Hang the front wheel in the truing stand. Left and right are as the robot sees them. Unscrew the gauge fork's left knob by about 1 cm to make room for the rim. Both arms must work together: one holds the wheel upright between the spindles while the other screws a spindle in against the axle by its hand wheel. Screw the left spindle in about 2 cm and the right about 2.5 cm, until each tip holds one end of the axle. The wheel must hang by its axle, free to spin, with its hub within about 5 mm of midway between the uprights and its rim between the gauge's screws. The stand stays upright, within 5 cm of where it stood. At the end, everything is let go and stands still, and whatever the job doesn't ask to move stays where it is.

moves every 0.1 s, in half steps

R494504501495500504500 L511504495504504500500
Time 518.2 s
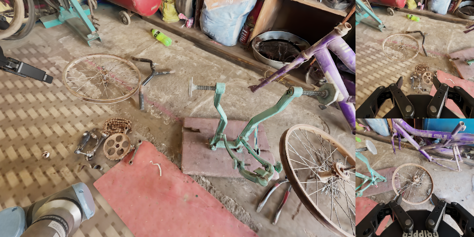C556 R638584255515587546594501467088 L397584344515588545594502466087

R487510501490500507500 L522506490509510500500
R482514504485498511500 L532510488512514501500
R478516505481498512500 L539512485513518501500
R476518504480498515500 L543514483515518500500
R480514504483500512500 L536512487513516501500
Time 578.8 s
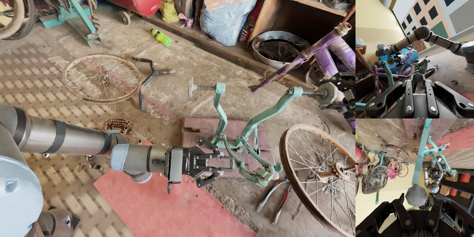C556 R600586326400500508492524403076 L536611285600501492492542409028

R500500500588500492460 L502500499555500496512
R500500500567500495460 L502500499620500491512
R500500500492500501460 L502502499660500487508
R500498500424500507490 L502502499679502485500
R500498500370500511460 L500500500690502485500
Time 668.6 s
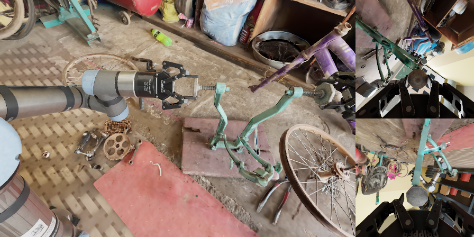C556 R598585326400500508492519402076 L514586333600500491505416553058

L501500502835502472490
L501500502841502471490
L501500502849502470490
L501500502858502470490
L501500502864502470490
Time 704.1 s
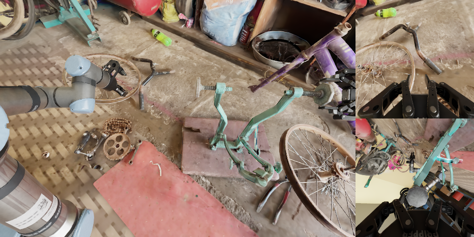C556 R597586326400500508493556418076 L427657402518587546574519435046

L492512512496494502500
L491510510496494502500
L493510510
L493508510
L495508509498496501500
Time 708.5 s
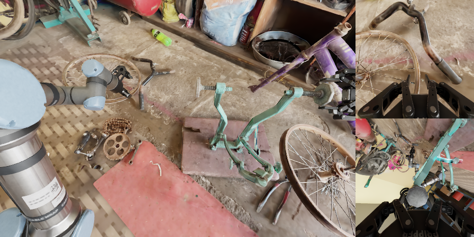C556 R597586326400500508493556418076 L426676413515591539576515437046

L501516508
L501514506
L501512506
L501512506
L501510506
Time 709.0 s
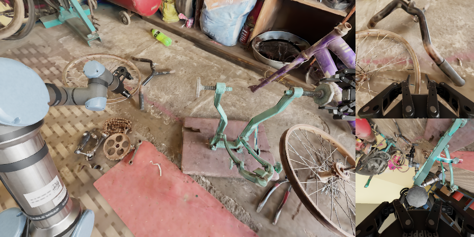C556 R597586326400500508493556418076 L427678414515591539576515437046

L500508504
L502508504
L502508504
L502508504
L500508504
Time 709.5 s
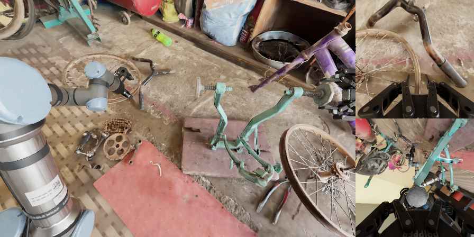C556 R597586326400500508493556418076 L427679414515591539576515437046

L500506504
L500506504
L500506504
L500508504
L500508504
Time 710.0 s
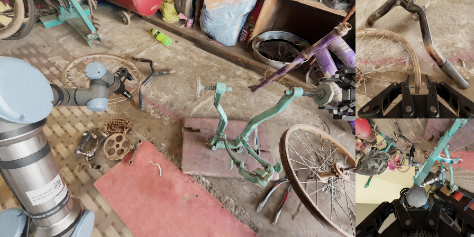C556 R597586326400500508493556418076 L427681415515591539576515437046

L500508504
L499506503499500503460
L499504503499500503460
L500502500500500500460
L500502500
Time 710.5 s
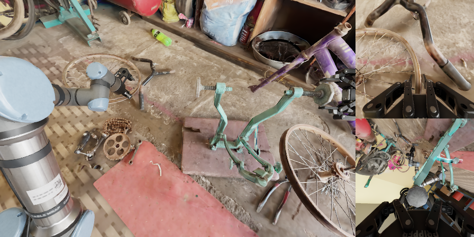C556 R597586326400500508493556418076 L427681415514591539576515437025

L500500500500500500467
L500500500500500500483
L500500500500500500483
L500500500500500500483
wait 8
L499474507487498490490
L497446514473496483490
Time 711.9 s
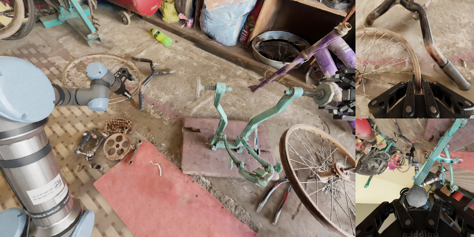C556 R597586326400500508493556418076 L427681416515591538576513437018

L493420518467496471490
L486398523465494461490
L477392521476494449490
L470394517486494443490
L468402516499492444490
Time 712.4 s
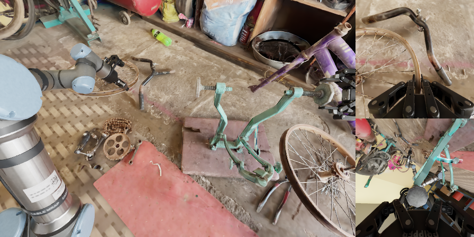C556 R597586326400500508493556418076 L425668418534591525578487438018

L470410515508490444490
L480404535507484451490
L493396553503480457490
L505382581496474460490
L507368602488470464490
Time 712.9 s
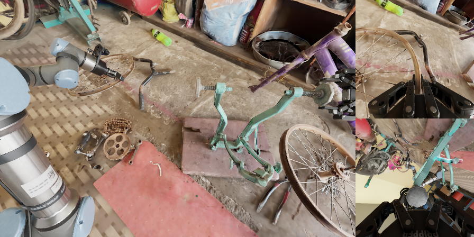C556 R597586326400500508493556418076 L423654424553579530577468445017

L506362618485468465490
L502362624482466464490
L499394597486474473490
L491394600486474473490
L484394603485474471490
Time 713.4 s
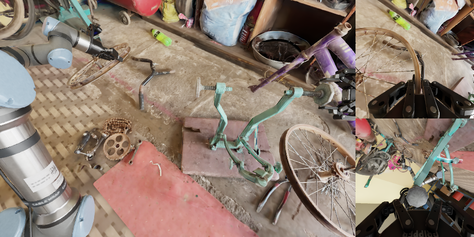C556 R597586326400500508493556418076 L424637439561573532578453459017

L474386614486470469490
L462378623485468465490
L449376627486466463490
L456404598489474470490
L448406597491472469490
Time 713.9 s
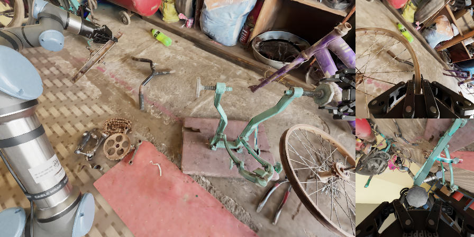C556 R597586326400500508493556418076 L418619458567563538573436477017

L437406595493472468490
L423400604491468465490
L407396606491466460490
L392394608492464458490
L413420580495472467490
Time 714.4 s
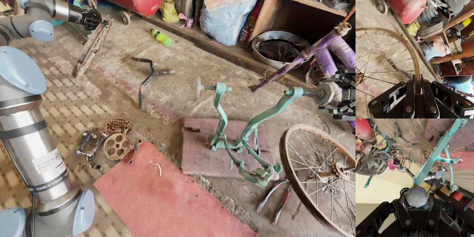C556 R597586326400500508493556418076 L407604473571552547563423491017

L428438560498478475490
L443456540498484481490
L455466531500488485490
L457470526499488487490
L458472525499488487490
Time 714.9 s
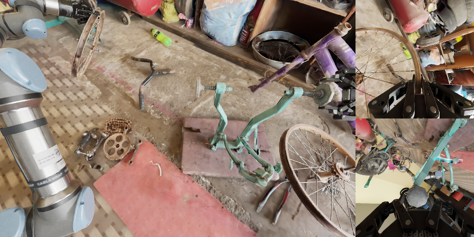C556 R597586326400500508493556418076 L398597480572545553555416497017

L460474524499490487490
L459474522499490487490
L463476520500490489490
L462476519500490489490
L462476517501490488490
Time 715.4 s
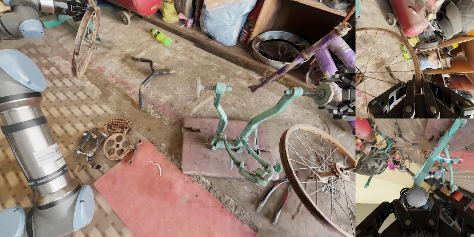C556 R597586326400500508493556418076 L393594483572541556549413500017

L460476518501490488490
L457476517501490488490
L457476517501490488490
L457476517501490488490
L456474515501490488490
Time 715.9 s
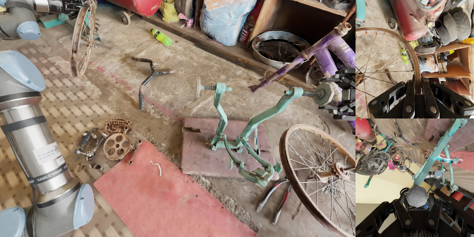C556 R597586326400500508493556418076 L386591486571536560544410503017

L460476513501490488490
L459476511501490488490
L459476511501490488490
L458476509501490488490
L456476508501490488490
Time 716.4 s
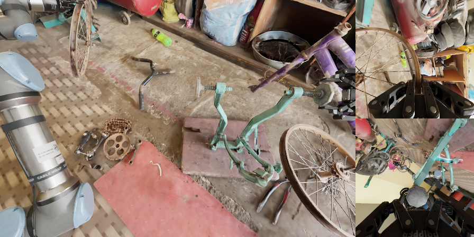C556 R597586326400500508493556418076 L380588487570532564538408505017

L456476508501490488490
L454476509503490488490
L454474509503490488490
L459476507502490490490
L459476505502490490490
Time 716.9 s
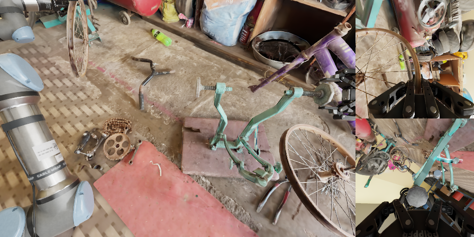C556 R597586326400500508493556418076 L374585489568527568532405506017

L458476503504490489490
L457476501504490489490
L454476500504490489490
L454474500504490489490
L454474500503490488490
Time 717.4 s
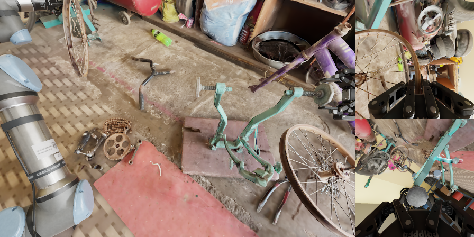C556 R597586326400500508493556418076 L367583489566522572526404506017

L454474499503490488490
L458476499504490489490
L457476497504490489490
L459474496504490489490
L456474495504490489490
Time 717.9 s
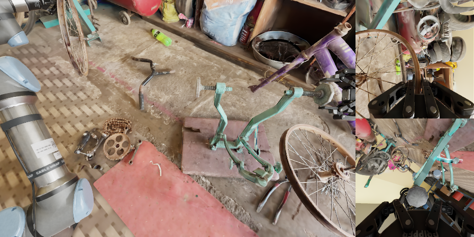C556 R597586326400500508493556418076 L361580489563518575520402506017

L456472493504490489490
L456472493504490489490
L455472491504490489490
L455472491506490489490
L459474492505490491490
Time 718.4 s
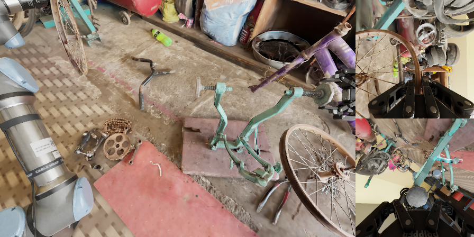C556 R597586326400500508493556418076 L354577488560513579513401506017

L436458482508484483490
L414442472510478478490
L429418461511478475490
L451400454510480478490
L503382451508486483490
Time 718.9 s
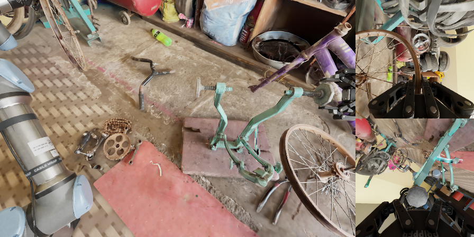C556 R597586326400500508493556418076 L344568484553503585503400502017

L547364447505490491490
L583362444505494496490
L610366443
L592398455
L577424462
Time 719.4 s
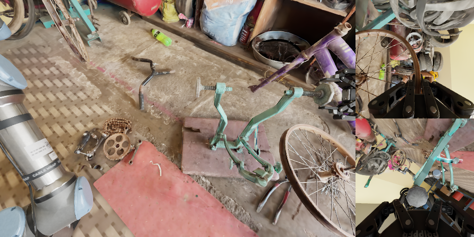C556 R597586326400500508493556418076 L355551477550500586499400501017

L560446472
L551458476
L547464477
L545466478
L545468478
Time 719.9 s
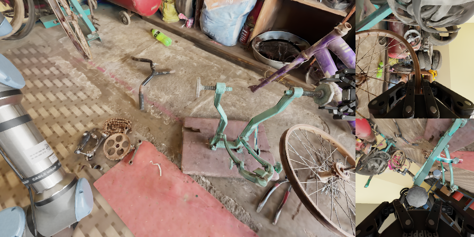C556 R597586326400500508493556418076 L362545474550500586499400501017

L543468479
L540472481
L540472481
L540472481
L541472480
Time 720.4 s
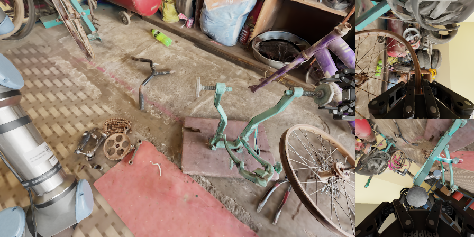C556 R597586326400500508493556418076 L368542471550500586499400501017

L543470479
L543470479
L545470478
L545470478
L541472480
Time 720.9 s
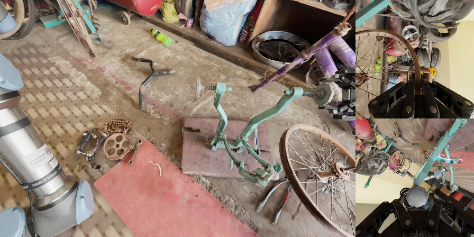C556 R597586326400500508493556418076 L374539469550500586499400501017

L541474480
L541476480
L543476479
L545476478
L545476478
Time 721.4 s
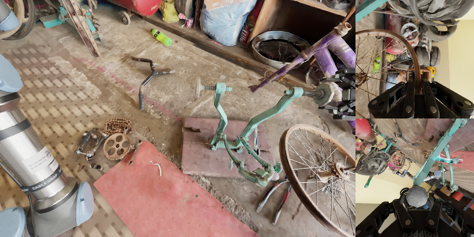C556 R597586326400500508493556418076 L380537466550500586499400501017

L545476478
L545478478
L540480481
L541482480
L543484479
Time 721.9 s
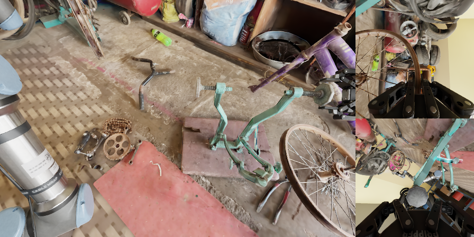C556 R597586326400500508493556418076 L387535463550500586499400501017

L545486478
L547486477
L547486477
L547488477
L547488477
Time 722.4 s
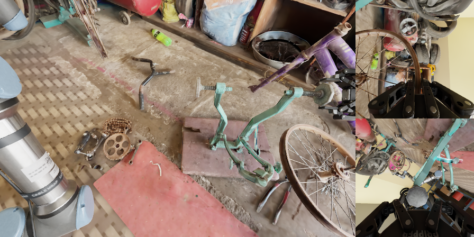C556 R597586326400500508493556418076 L393534461550500586499400501017

L543488479
L542488477
L542488477
L544490476
L547490477
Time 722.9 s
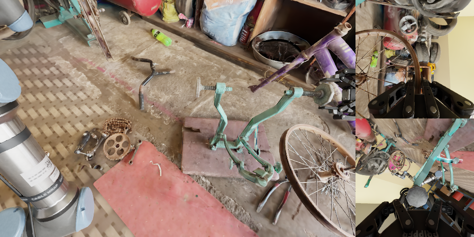C556 R597586326400500508493556418076 L399533458550500586499400501017

L549490477
L549490477
L549490477
L542490477
L542490477
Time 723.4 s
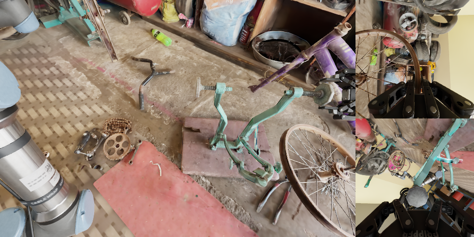C556 R597586326400500508493556418076 L406533455550500586500400501017

L542488477
L544488476
L547488477
L547490477
L547490477
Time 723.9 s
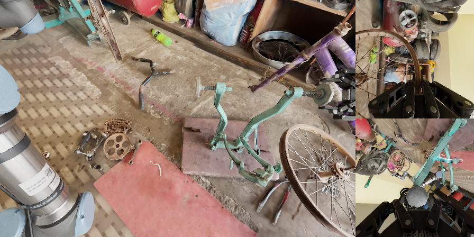C556 R597586326400500508493556418076 L413533452550500586500400501017

L546490476
L542490477
L542490477
L542490477
L545490478
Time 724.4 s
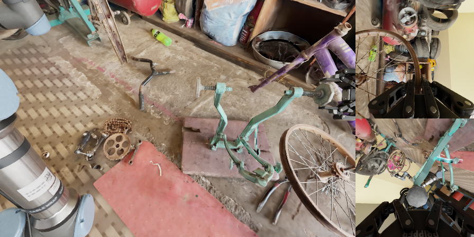C556 R597586326400500508493556418076 L419533450550500586500400501017

L547490477
L547488477
L546488476
L546488476
L542490477
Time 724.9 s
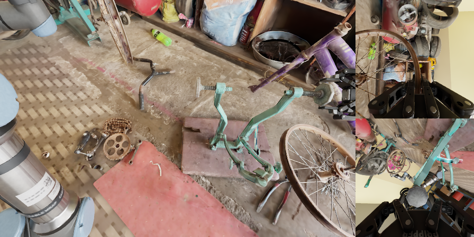C556 R597586326400500508493556418076 L426532447550500586500400501017

L542490477
L542490477
L544490476
L546490476
L546490476
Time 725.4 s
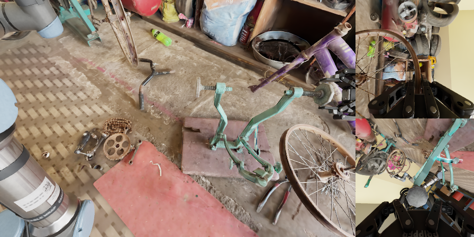C556 R597586326400500508493556418076 L432532444550501586500400501017

L546490476
L546488476
L543488479
L541488480
L537490480
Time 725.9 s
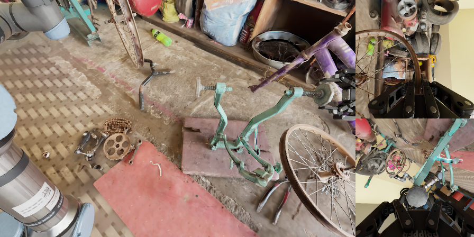C556 R597586326400500508493556418076 L439532441550500586500400501017

L533490481
L531490482
L528490484
L526490484
L522490486
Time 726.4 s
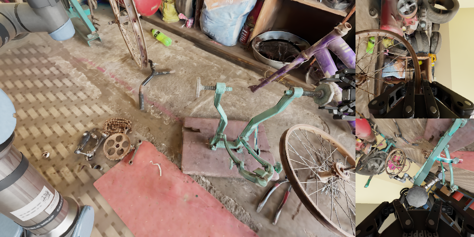C556 R597586326400500508493556418076 L444531439550501586500400501017

L520490487
L519490488
L517490488
L515490489
L515490489
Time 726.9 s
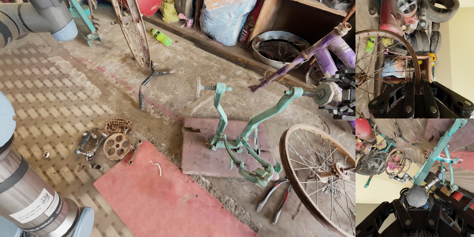C556 R597586326400500508493556418076 L446531438550501586500400501017

L513492490
L511492491
L509492492
L509490492
L509490492
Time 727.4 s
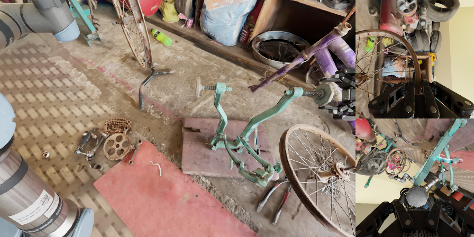C556 R597586326400500508493556418076 L448531437550501586500400501017

L509490492
L508490492
L508492492
L508492492
L508492492
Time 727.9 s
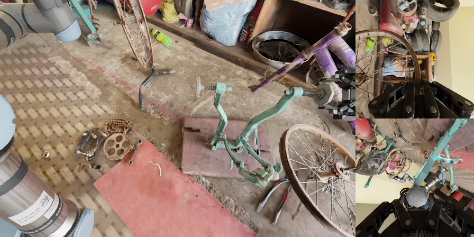C556 R597586326400500508493556418076 L449531437550501586500400501017

L508490492
L508490492
L508490492
L506490493
L503490492
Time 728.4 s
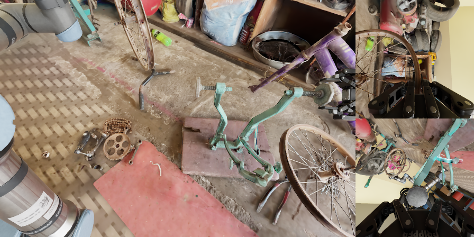C556 R597586326400500508493556418076 L450531436550501586500400501017

L501492493
L500492496
L500492496
L501494497
L499496498
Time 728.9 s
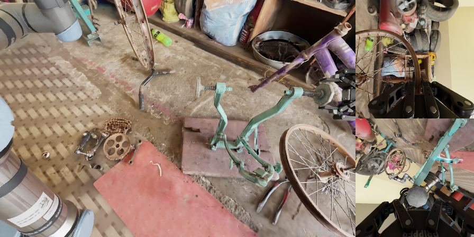C556 R597586326400500508493556418076 L450530436550500586500400500017

hold
hold
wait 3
L511500495
L522500490
L533500486
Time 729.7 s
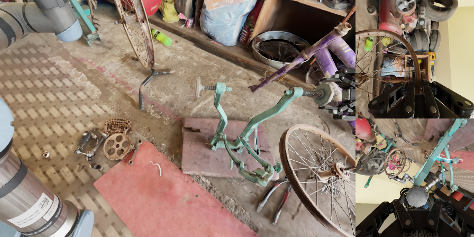C556 R597586326400500508493556418076 L451530435550500586500400500017

L540500482
L544500481
L546500480
L546500480498502501490
L542502482
